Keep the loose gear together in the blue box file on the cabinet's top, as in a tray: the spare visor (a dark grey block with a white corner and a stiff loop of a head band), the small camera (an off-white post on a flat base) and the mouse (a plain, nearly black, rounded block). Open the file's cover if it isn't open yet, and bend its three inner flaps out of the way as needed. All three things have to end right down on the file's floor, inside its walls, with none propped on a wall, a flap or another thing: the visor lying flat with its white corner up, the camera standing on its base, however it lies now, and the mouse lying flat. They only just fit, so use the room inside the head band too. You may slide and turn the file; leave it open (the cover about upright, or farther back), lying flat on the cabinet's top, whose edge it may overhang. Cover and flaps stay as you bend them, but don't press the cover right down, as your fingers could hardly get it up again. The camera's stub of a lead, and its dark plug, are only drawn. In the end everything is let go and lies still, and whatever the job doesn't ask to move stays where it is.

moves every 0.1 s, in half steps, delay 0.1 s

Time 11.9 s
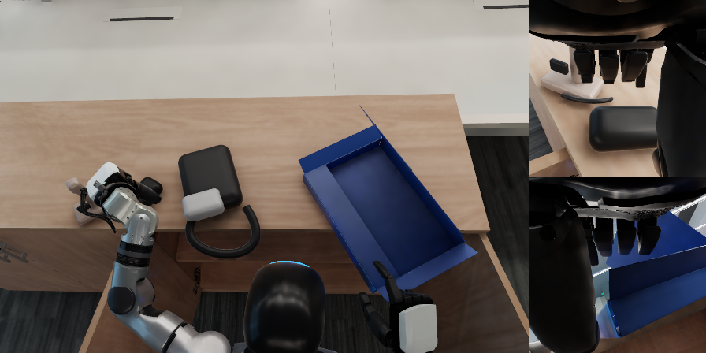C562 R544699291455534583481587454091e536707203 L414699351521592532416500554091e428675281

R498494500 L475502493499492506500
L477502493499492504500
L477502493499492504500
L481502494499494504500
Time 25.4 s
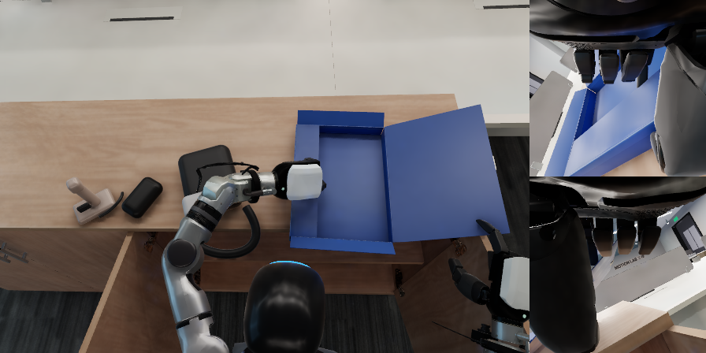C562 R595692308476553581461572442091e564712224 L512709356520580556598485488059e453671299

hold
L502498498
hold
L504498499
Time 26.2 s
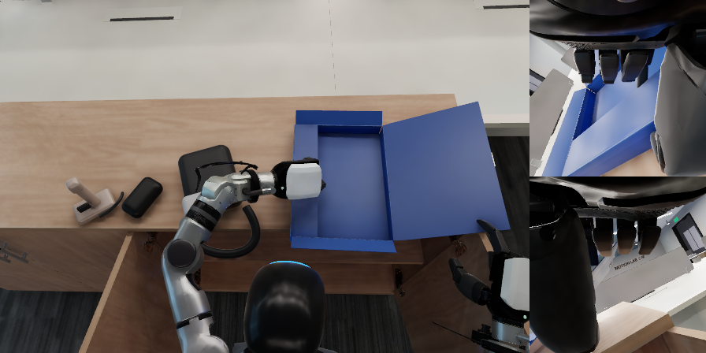C562 R595692308476553582461572442091e564712224 L512709356520581555598484489059e453671299

L504498499
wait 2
L502500500500500500533
L500500500500500500533
L500498500500500500517
L498498500500500500506
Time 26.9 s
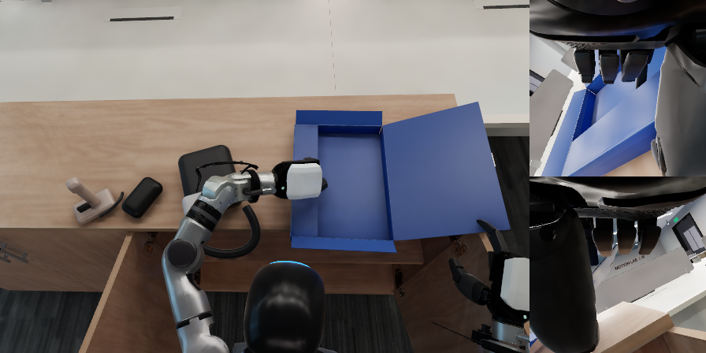C562 R595692308476553582461572442091e564712224 L512709356520581555598483489078e453670299

L498486500
L498474500
L500446500500498500500
L500422498500494498500
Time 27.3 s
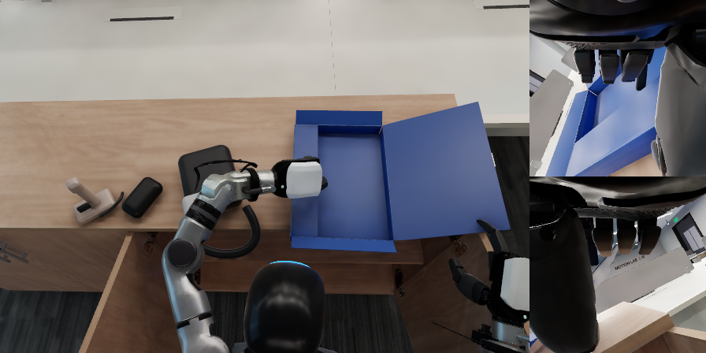C562 R595692308476553582461572442091e564712224 L512705356520581555598483489079e454668299

L474414514497480492500
L447418527494466485500
L418434539489452481500
L403446543489446479500
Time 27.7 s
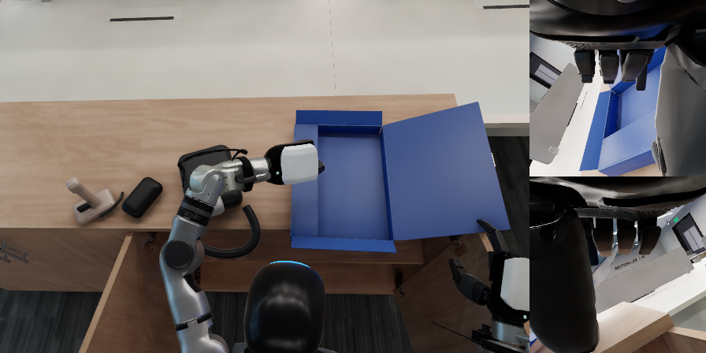C562 R595692308476553582461572442091e564712224 L507693359516581556598479502079e453664297

L394458540487440478500
L390464539485436476500
L389476527481434476500
L384480521478430475500
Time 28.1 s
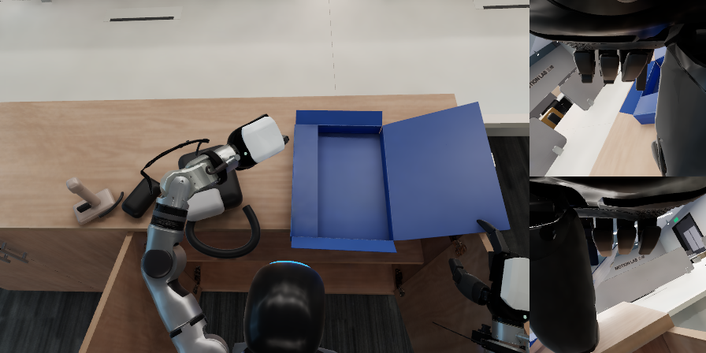C562 R595692308476553582461572442091e564712224 L485685367503585553583468546079e444664293

L382488510478428473500
L381492504476428471500
L386498493478430471500
L388502489478430471500
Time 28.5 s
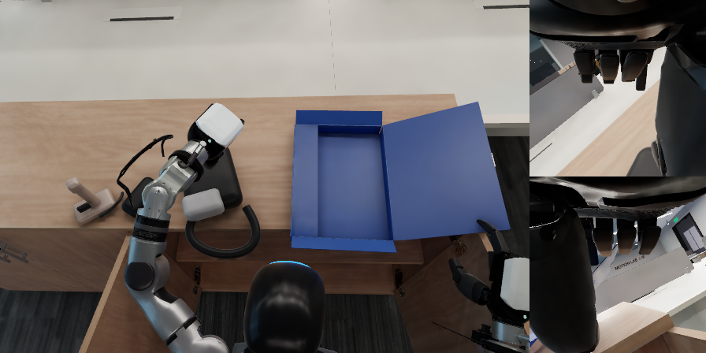C562 R595692308476553582461572442091e564712224 L463683369496591541547465581079e437666289

L390508480480430470500
L394510478482430468500
L397516471484432468500
L401520469486432468500
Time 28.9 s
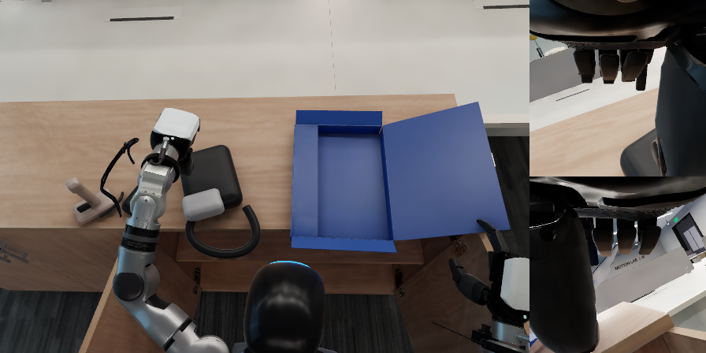C562 R595692308476553582461572442091e564712224 L444684366500596529501471596079e433666285

L404526464490434467500
L406528464492434467500
L410532460494434469500
L412534459494432469500
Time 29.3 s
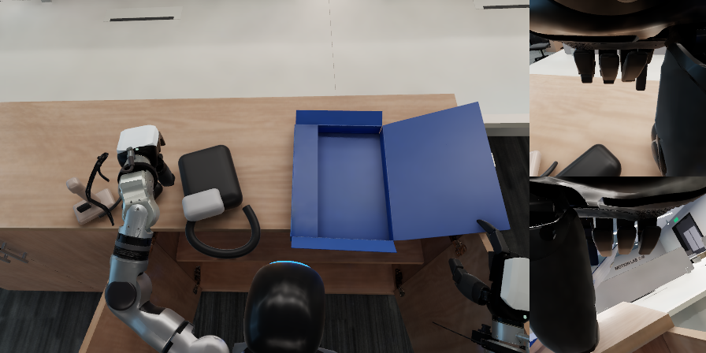C562 R595692308476553582461572442091e564712224 L429688360511596526458481589079e430668281

L418542456496432470500
L422544456498434470500
L436544458499442478500
L447538467500450484500
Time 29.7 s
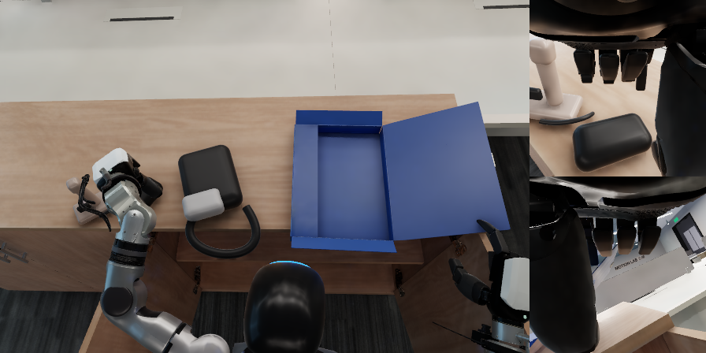C562 R595692308476553582461572442091e564712224 L416696353520594529424496565079e428669279

L460526475499466492500
L467518482500476498500
L478508489501488504500e498512500
L481502492499492506500
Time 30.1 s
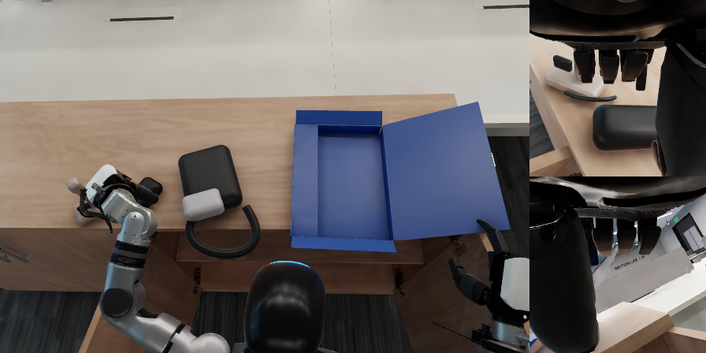C562 R595692308476553582461572442091e564712224 L413701350522592531415503552079e427670279

L484494498501496508500
L486488500503498508500
L483496496499498510500
L483498496499498510500
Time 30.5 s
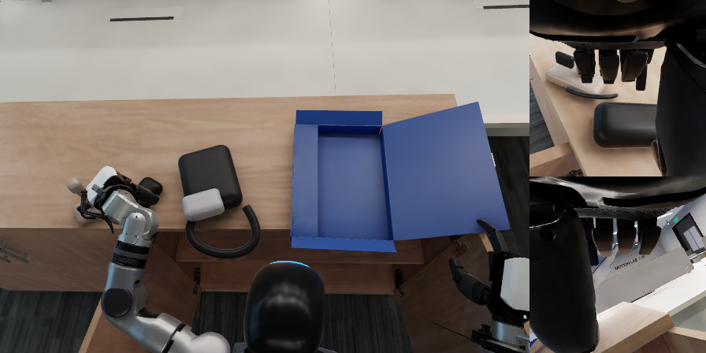C562 R595692308476553582461572442091e564712224 L413700350522592532414503552079e427671279

L483498496499498508500
L492500499
L494498499
L496500499
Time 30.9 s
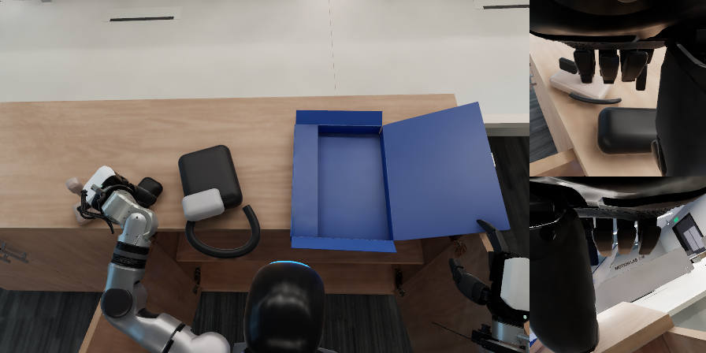C562 R595692308476553582461572442091e564712224 L411700350519593532414499551079e427671279

hold
hold
L500506500
L500512500
L502526500
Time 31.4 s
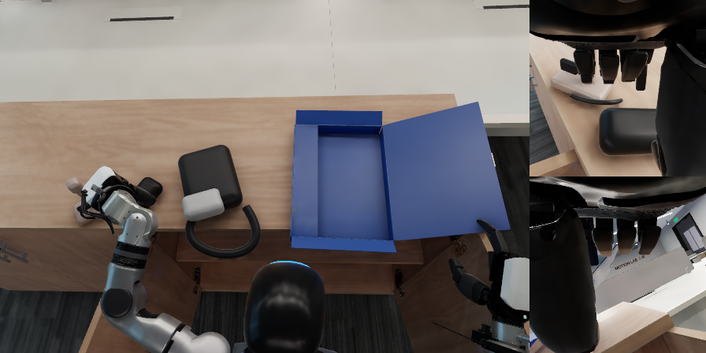C562 R595692308476553582461572442091e564712224 L411701349518593532414499551079e427671279

L504536499
L506538501
L508532503
L507520505
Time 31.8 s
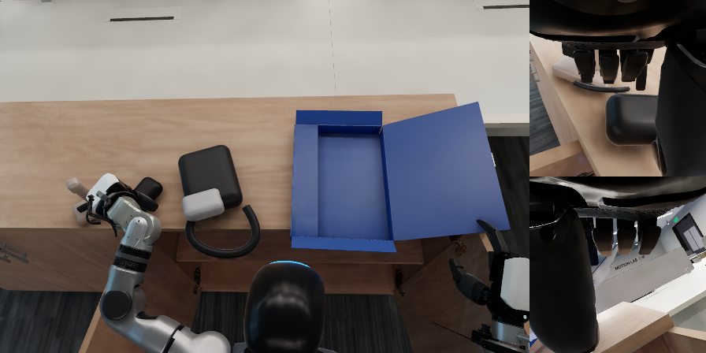C562 R595692308476553582461572442091e564712224 L411709349518594530414500551079e426673278

L505512505
L503502504
L503500504
L504498503
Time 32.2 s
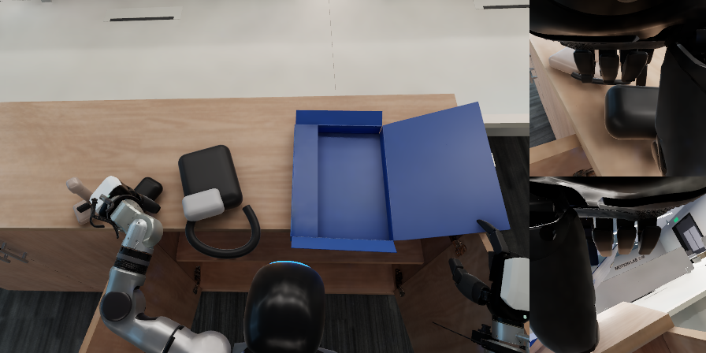C562 R595692308476553582461572442091e564712224 L411711349519593531414500551079e426674277

L500496502
hold
L502496502
hold
hold
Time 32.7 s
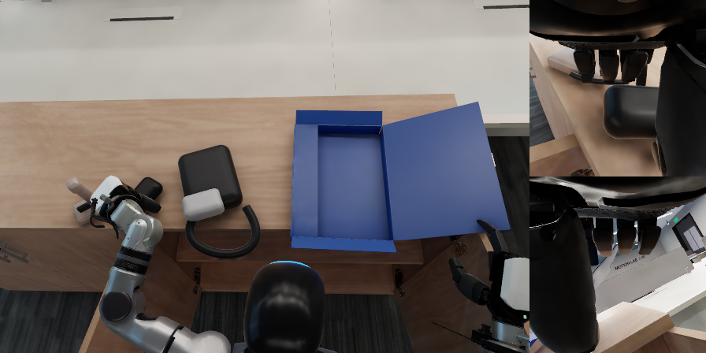C562 R595692308476553582461572442091e564712224 L411710349519593532414500551079e426674277

hold
hold
hold
L498500500500500500460
L500500500500500500460
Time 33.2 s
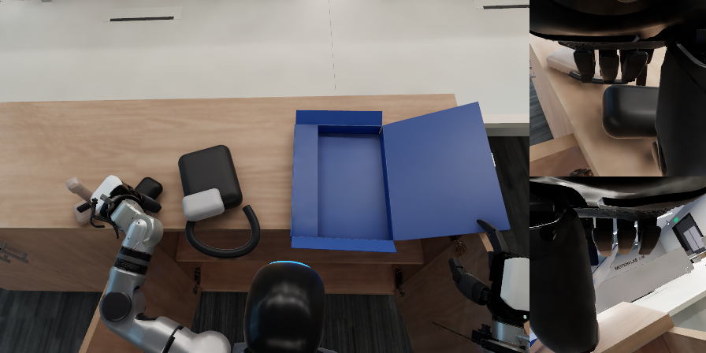C562 R595692308476553582461572442091e564712224 L411710349519593532414500551065e426674277

L500500500500500500460
L500500500500500500460
L500500500500500500460
L500500500500500500460
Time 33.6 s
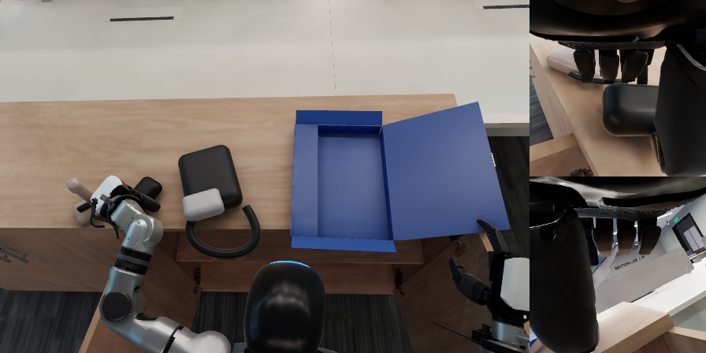C562 R595692308476553582461572442091e564712224 L411710349519593532414500551060e426674277

L500492500
L500486500
L496466499
L492450499
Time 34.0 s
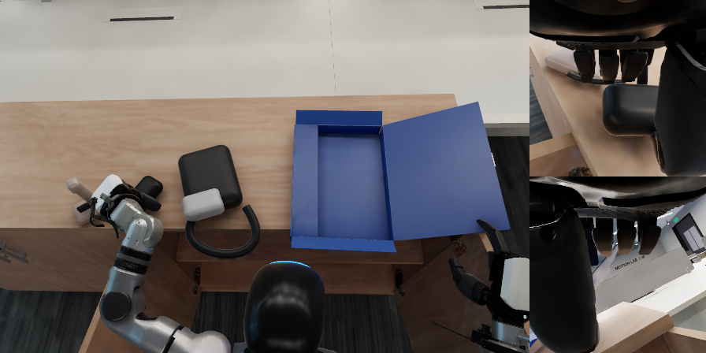C562 R595692308476553582461572442091e564712224 L413708349520593532415501552060e426673278

L513422508503510504490
L538406515504520503490
L580410524503532504490
L611426530501542504490
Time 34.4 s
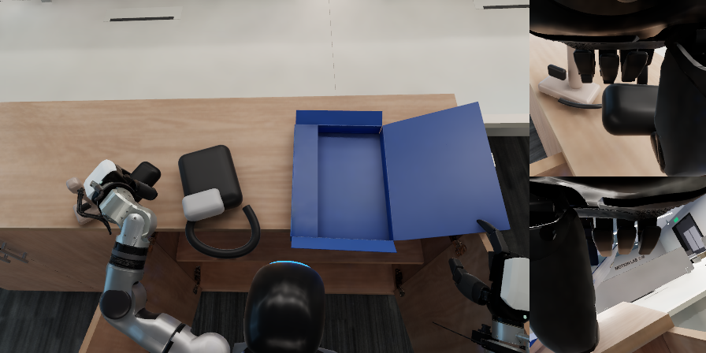C562 R595692308476553582461572442091e564712224 L417693352523591535419499558060e428670280

L637456530497546506490
L651476528495550507490
L663492525495548507490
L670494522495548505490
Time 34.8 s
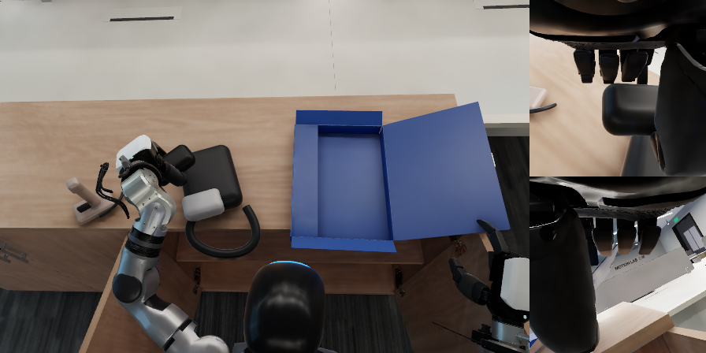C562 R595692308476553582461572442091e564712224 L445684358531592525441498581060e436666288

L673496513496544503490
L672496507498542502490
L669498496498538502490
L668496488498536500490
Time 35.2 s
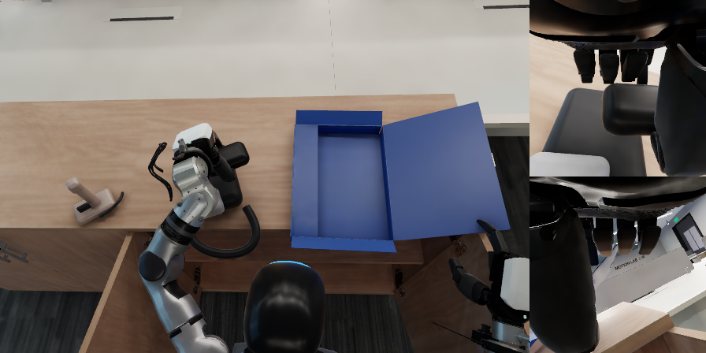C562 R595692308476553582461572442091e564712224 L476685359535593513466500594060e448665295

L669496478500534500490
L666498472500532500490
L662500462502532500490
L659502455502530500490
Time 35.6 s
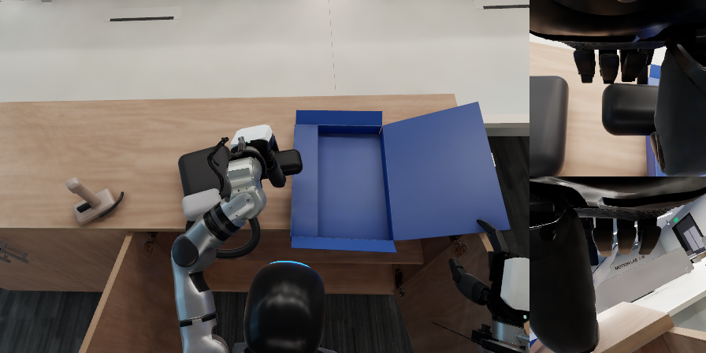C562 R595692308476553582461572442091e564712224 L506687354536593503488502599060e463665299

L654508443504526497490
L649514438504524497490
L622528444506520499490
L597540453506514499490
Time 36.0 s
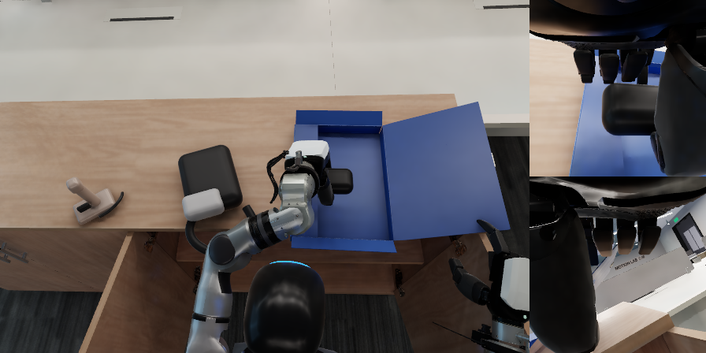C562 R595692308476553582461572442091e564712224 L533692342537593496506502600060e477667299

L557538472508508499490
L532532486508504499490
L514510496508502501490
L512496496506502501490
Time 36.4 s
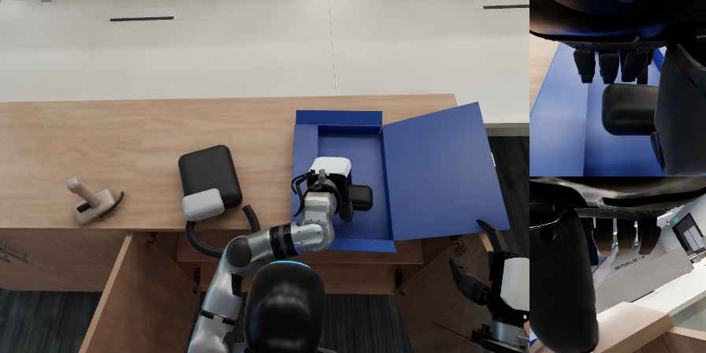C562 R595692308476553582461572442091e564712224 L539699339538592495507503600060e482671298

L510490497506504501490
L508490497506504501490
L508490497506504501490
L506490499506502501490
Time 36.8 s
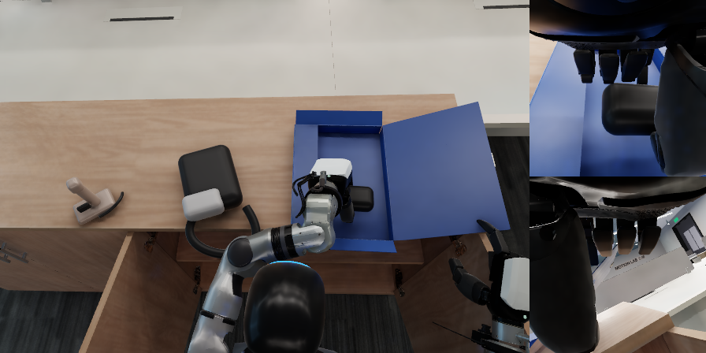C562 R595692308476553582461572442091e564712224 L540700339538592495508502600060e482671298

L504492499
L502494500
L502498500
hold
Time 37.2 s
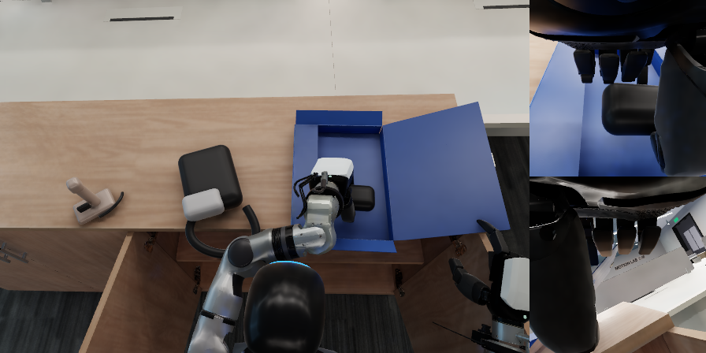C562 R595692308476553582461572442091e564712224 L540699339538593497508500600060e483671298

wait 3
L505510495
L511518490
L505532493
L498542500
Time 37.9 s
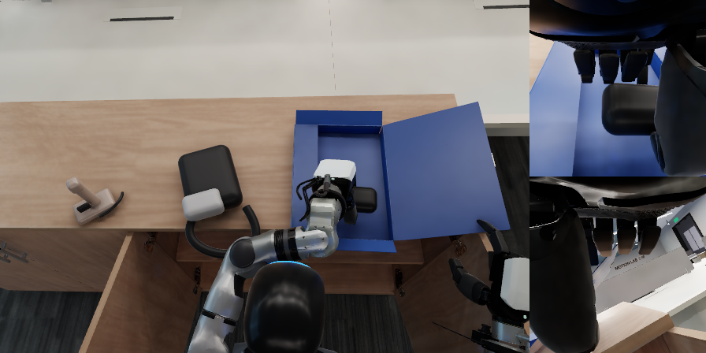C562 R595692308476553582461572442091e564712224 L541701337538593498509499600060e483673298

L496540503
L496532503
L498526500
L500524500
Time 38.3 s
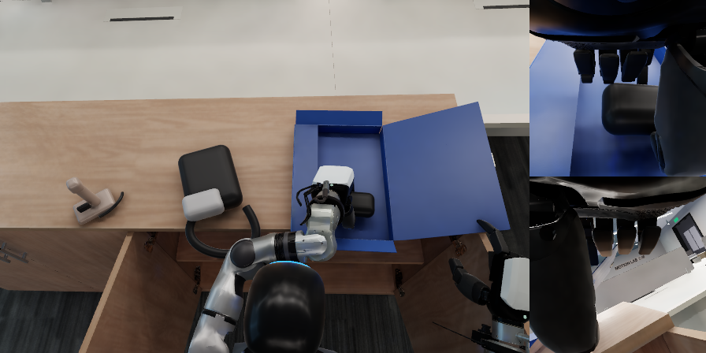C562 R595692308476553582461572442091e564712224 L541707338537593497508499600060e483677298

L500516500
L500508500
L500504498
L500504498
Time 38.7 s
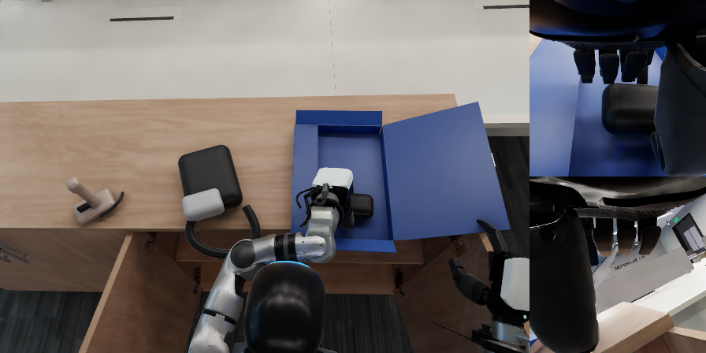C562 R595692308476553582461572442091e564712224 L541709338537593498508499600060e483678299

L500504498
L500506500
hold
hold
hold
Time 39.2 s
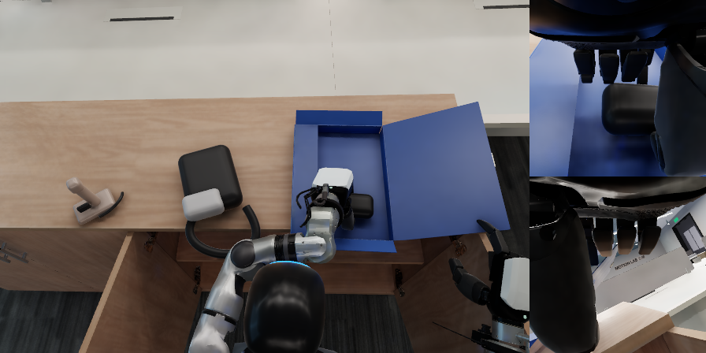C562 R595692308476553582461572442091e564712224 L541709338538593498508499600060e483679299

hold
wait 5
R494490501502498500500 L500500500500500500521
R488478502504496499500 L500498500500500500521
R471450506510490499500 L500498500500500500516
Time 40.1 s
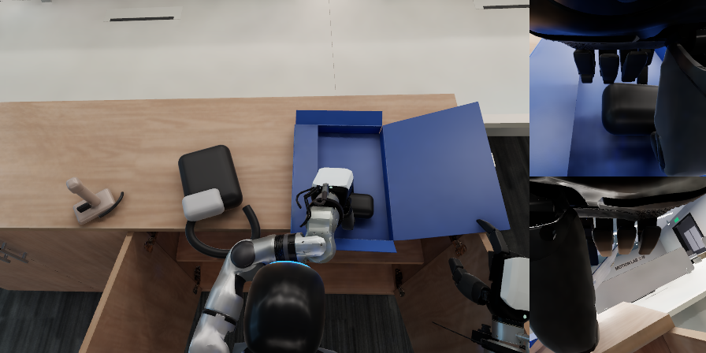C562 R594690308476552582462573443091e565712224 L541709338538593498508499600066e483679299

R457430512512486498500 L500496500500500500506
R441424526514478500500 L502484500
R431426539512474502500 L502472500
R418446569509472505500 L500438500501500496500
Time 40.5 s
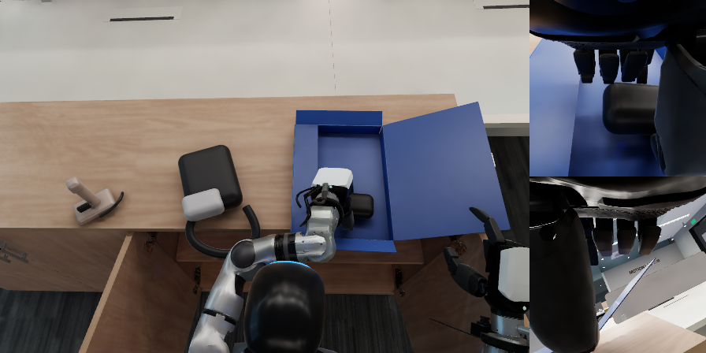C562 R584677312467546582471578445091e569709228 L541708338538593497508500600068e482677299

R412466594503470506500 L498412500501500490500
R417492606497476506500 L477400509493494465500
R428512608491482505500 L458400518488490443500
R441528603488488504500 L446410515491494433500
